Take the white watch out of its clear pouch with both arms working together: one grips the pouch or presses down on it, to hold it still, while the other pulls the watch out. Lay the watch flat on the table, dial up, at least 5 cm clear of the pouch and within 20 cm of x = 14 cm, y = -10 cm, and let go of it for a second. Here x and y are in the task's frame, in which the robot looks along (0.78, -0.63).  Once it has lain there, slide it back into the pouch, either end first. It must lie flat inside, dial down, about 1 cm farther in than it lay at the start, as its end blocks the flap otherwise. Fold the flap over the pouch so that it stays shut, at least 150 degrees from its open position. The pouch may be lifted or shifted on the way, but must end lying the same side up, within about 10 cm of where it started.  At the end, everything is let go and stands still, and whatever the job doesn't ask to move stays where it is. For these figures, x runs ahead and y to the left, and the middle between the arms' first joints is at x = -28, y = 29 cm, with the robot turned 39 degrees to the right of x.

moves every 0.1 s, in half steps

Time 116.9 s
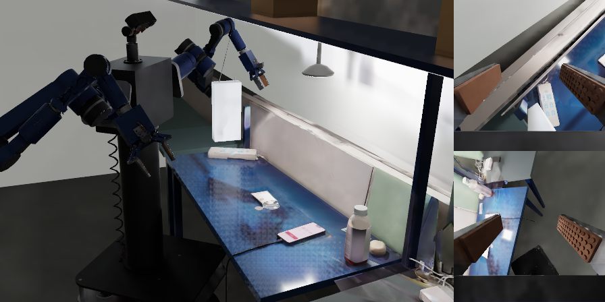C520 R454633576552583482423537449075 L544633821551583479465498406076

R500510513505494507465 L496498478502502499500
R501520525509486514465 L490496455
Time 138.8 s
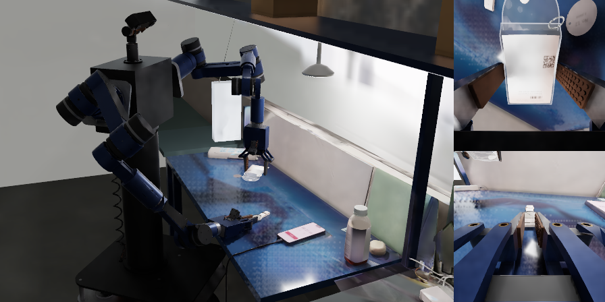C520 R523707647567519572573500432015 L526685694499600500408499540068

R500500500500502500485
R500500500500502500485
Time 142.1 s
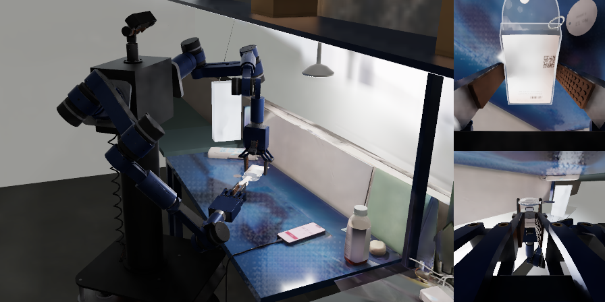C520 R512681661539487591408500539015 L526685694499600500408499540068

R511504536
R516502543
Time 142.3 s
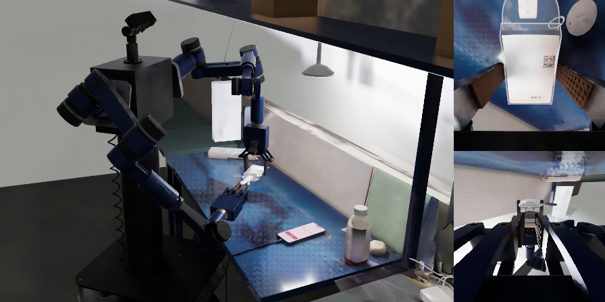C520 R513682665539487591408500540015 L526685694499600500408499540068

R517500547
R517498545
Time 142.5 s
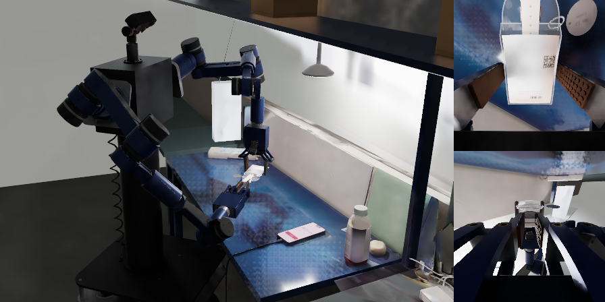C520 R515682670539487591408500539015 L526685694499600500408499540068

R517498541
R508498522502500499514
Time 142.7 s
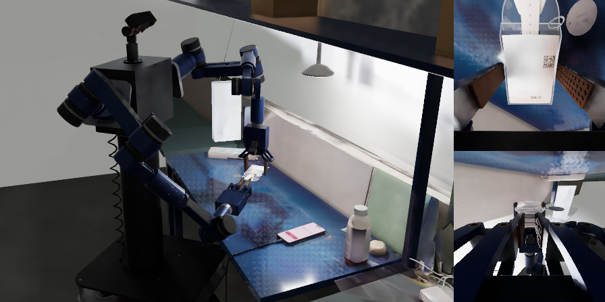C520 R517682673539487591408500539015 L526685694499600500408499540068

R500498506502500499509
R500500500500500500508
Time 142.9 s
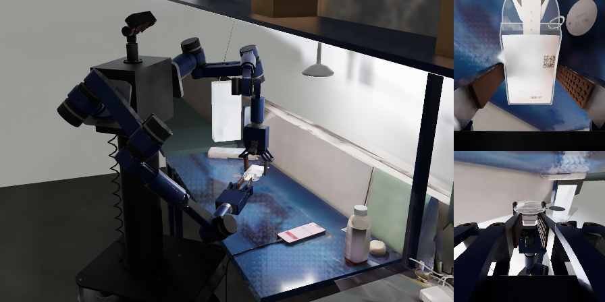C520 R517681674539486591408500539023 L526685694499600500408499540068

hold
hold
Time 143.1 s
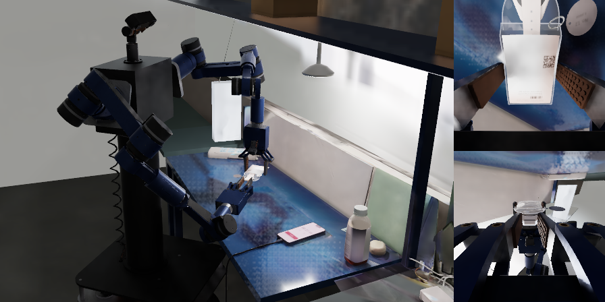C520 R517681674539486591408500539023 L526685694499600500408499540068

hold
R495498487495500504500
R488496474489500506500
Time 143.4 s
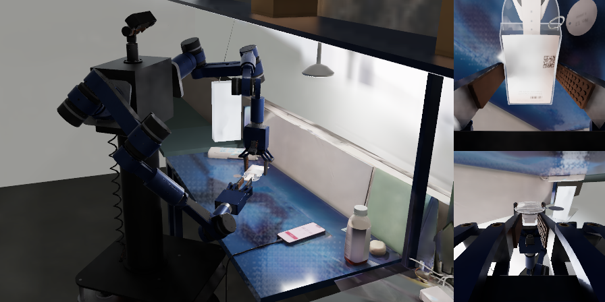C520 R516681672539489591408499540023 L526685694499600500408499540068

R492488478483500506476
R496484484478500508477
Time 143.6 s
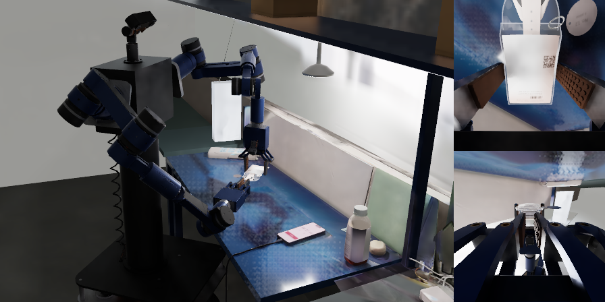C520 R515681670540495592408499540012 L526685694499600500408499540068

R507488506487500505488
R515494529
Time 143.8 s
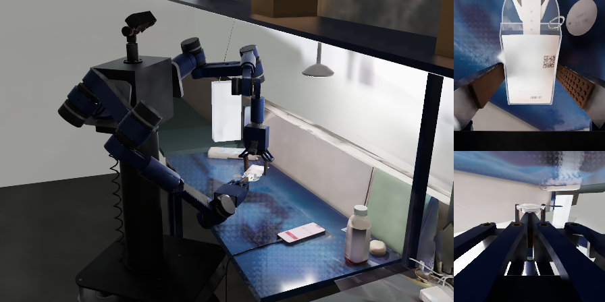C520 R516680672540502592408499540000 L526685694499600500408499540068

R514496537
R513494536
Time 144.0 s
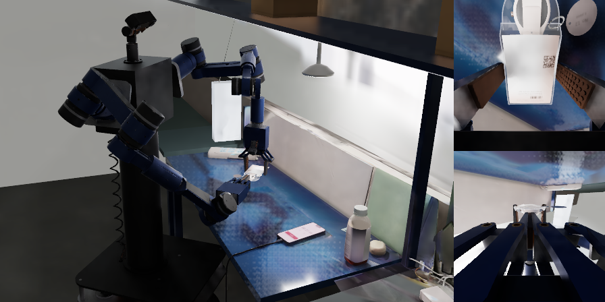C520 R518679676540502592408499540000 L526685694499600500408499540068

R513498536
R513502536
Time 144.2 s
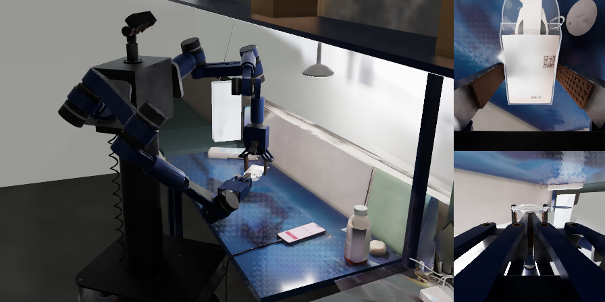C520 R519679679540502592408499540000 L526685694499600500408499540068

R508502521
R502500506
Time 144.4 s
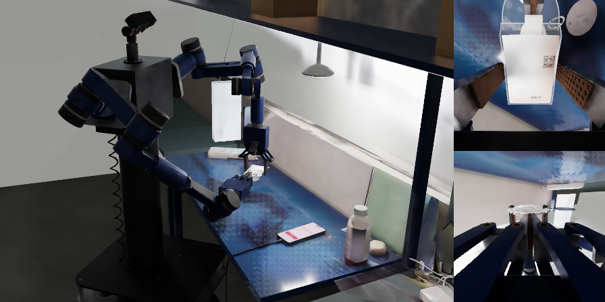C520 R520679681539501592408499539000 L526685694499600500408499540068

hold
hold
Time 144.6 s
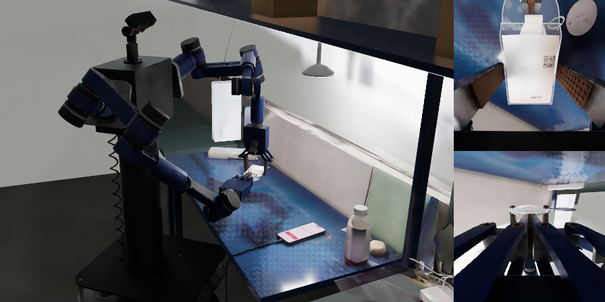C520 R520679681539501592408499539000 L526685694499600500408499540068

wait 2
R504502511
R508502522
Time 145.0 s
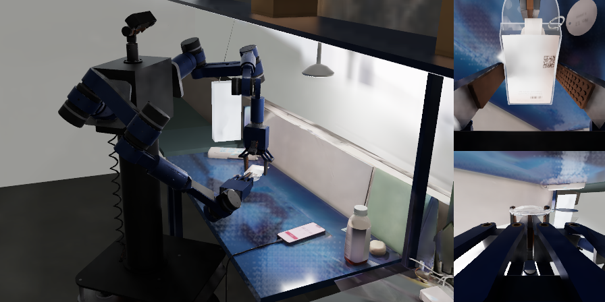C520 R521680682540501592408499540000 L526685694499600500408499540068

R503500514
hold
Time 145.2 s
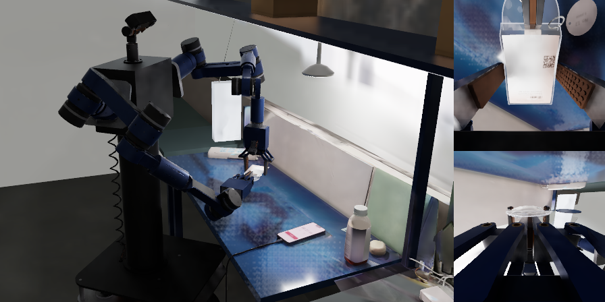C520 R521680684539501592408499539000 L526685694499600500408499540068

hold
hold
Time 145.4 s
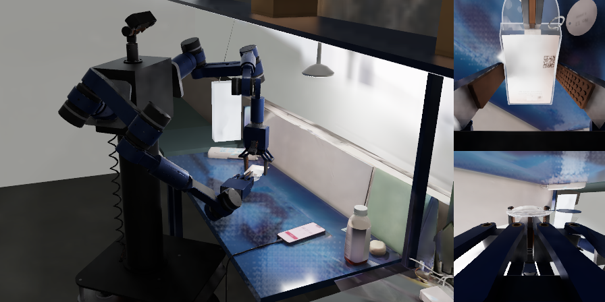C520 R521680684539501592408499539000 L526685694499600500408499540068

hold
R495500481
R487498460
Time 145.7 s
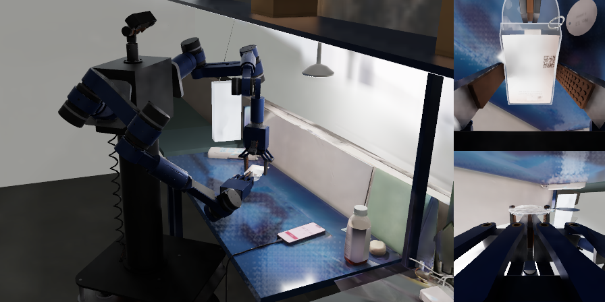C520 R521679682539501592408499539000 L526685694499600500408499540068

R484498451
R481500449
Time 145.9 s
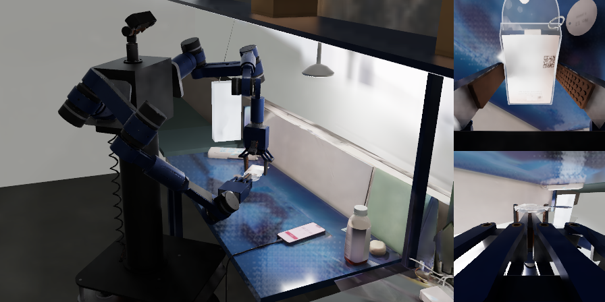C520 R519679675540501592408500540000 L526685694499600500408499540068

R487520466
R494538483
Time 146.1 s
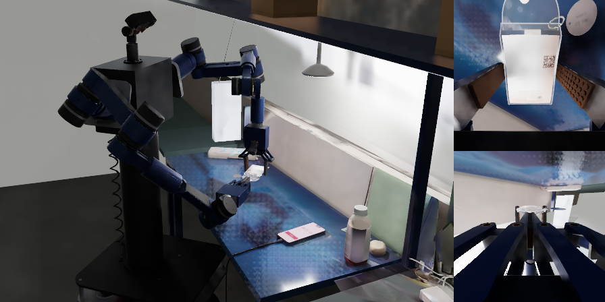C520 R517682672540501592408499540000 L526685694499600500408499540068

R498542501
R502540512
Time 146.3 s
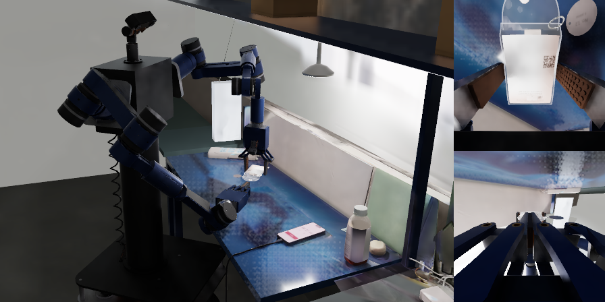C520 R517686673540501592408499540000 L526685694499600500408499540068

R507520525
R513500534
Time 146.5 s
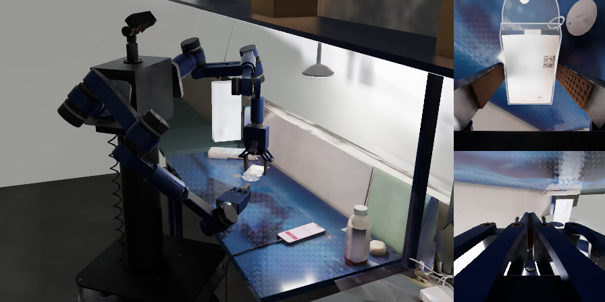C520 R518688675540502592408499540000 L526685694499600500408499540068

R511482524
R505470513
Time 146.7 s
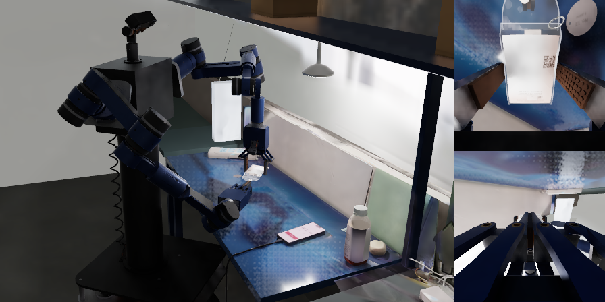C520 R519686678540502592408499540000 L526685694499600500408499540068

R503468509
R505468507
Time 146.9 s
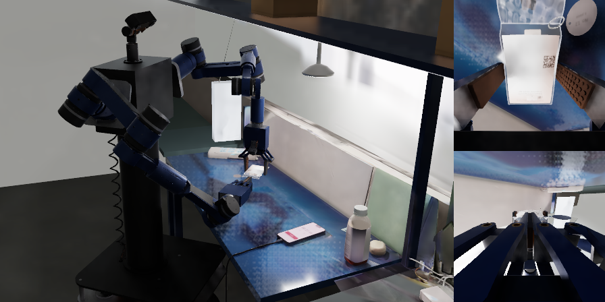C520 R520682679540502592408499540000 L526685694499600500408499540068

R507470514
R510470522
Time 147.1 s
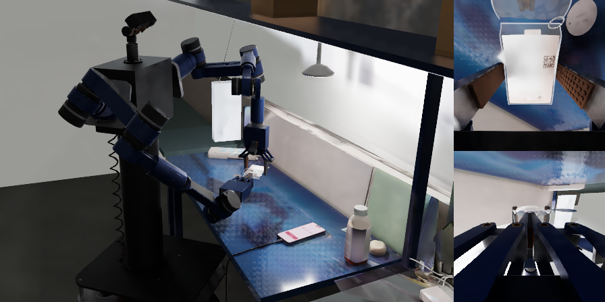C520 R521679681540502592408499540000 L526685694499600500408499540068

R512478526
R512486527
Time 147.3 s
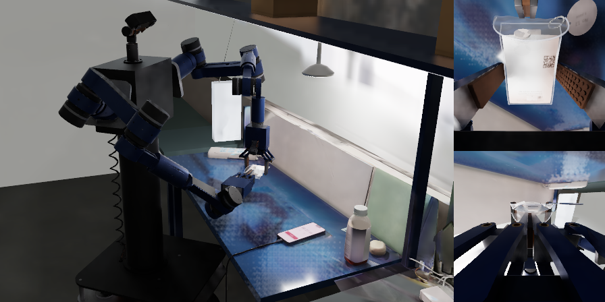C520 R522677682540502592408500540000 L527685695499600500408499540068

R510492528
R509496524
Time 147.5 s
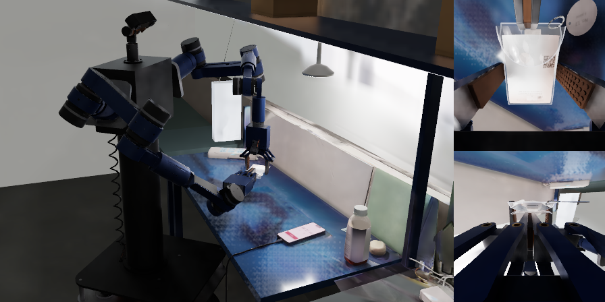C520 R523677685540502592408500540000 L528685695499600501408499539068

R506500517
R503500514
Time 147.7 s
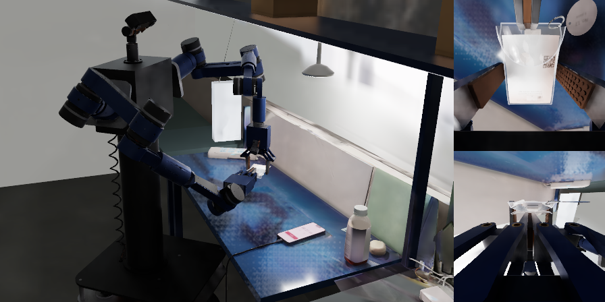C520 R524677685540502592408500540000 L528685696500600501408499539068

R503500514
R503500514
R503500514 L497500497
R503500514 L497500497
R503500514 L499500496
R502500512 L499500496
R502500512 L497500497
R502500512 L496500495
R502500512 L496500495
R502500512 L496500495
R502500512 L498500494
R502500512 L498500494
R502500512 L496500495
R500500513 L496500495
R492498490 L496500495
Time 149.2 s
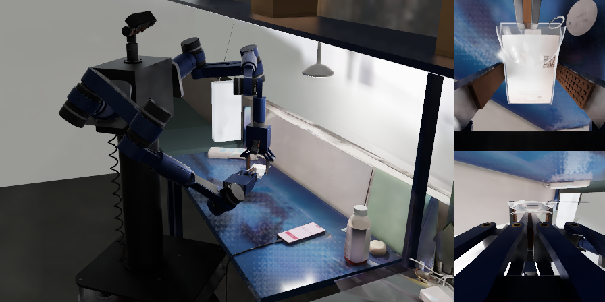C520 R524677685540502592408500540000 L528685696499600501408499539068

R484498468 L496500495
R469492433 L504514494500484500490
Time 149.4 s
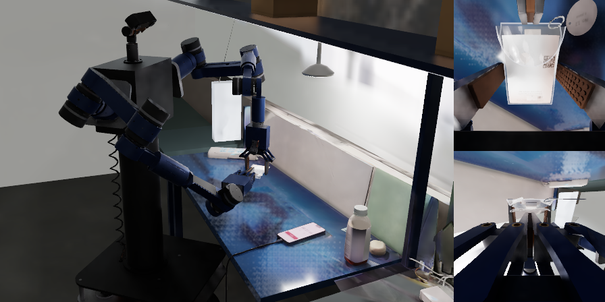C520 R521675682539501592408499539000 L527685694499600500407499537068

R459488406 L513528495502468499490
R457486396501500497538 L514538493502460499490
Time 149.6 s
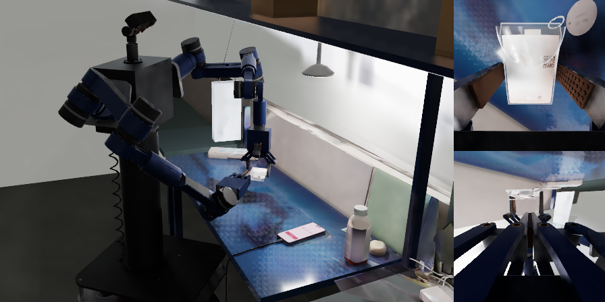C520 R516674671539500592408500539004 L529688694500600501403500524068

R457484396501500497538 L515544490500454500490
R468490420500502500540 L518546491500452500490
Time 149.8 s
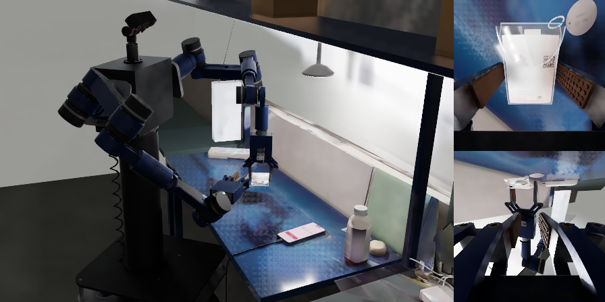C520 R512672661539500592408500539033 L531693692500600500400500505068

R479494444500502500540 L518546491503452501490
R490496472500500500536 L518546491503452501490
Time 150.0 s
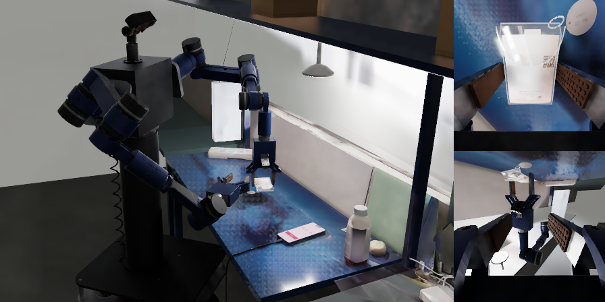C520 R510671656539500592408500539059 L533698691499600501401500486068

R497500493500500500523 L515546490502452499490
R498500501500500500509 L511546494500466500490
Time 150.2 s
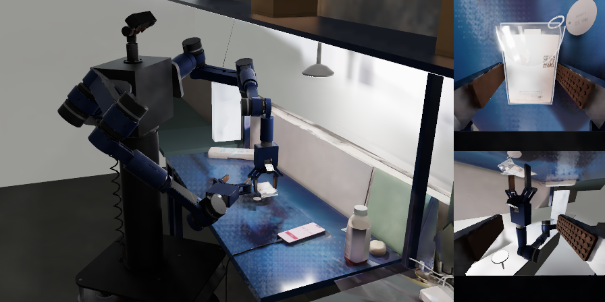C520 R510671656539500592408500539073 L535703690500600501405500469068

L507546495500480500490
L504538499500490500490
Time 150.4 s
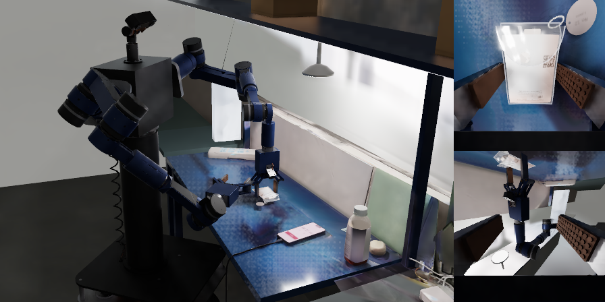C520 R509671656539500592408500539074 L536708690500600501407500463068

L497532499
L498516501
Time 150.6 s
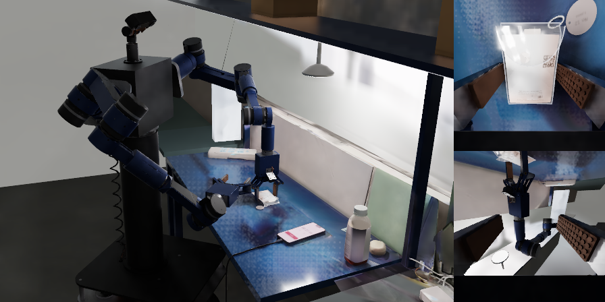C520 R509671656539500592408500539074 L536710690499600501407500463068

L498504501
hold
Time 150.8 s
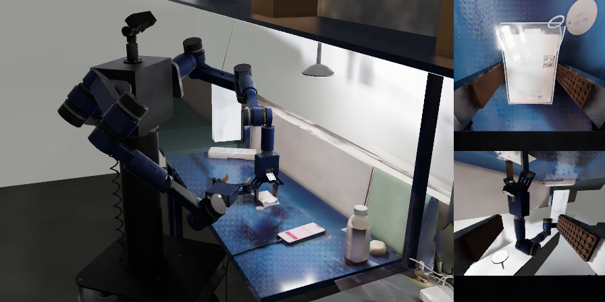C520 R509671656539500592408500539074 L536711690499600501407500463068

hold
L500500500500500500514
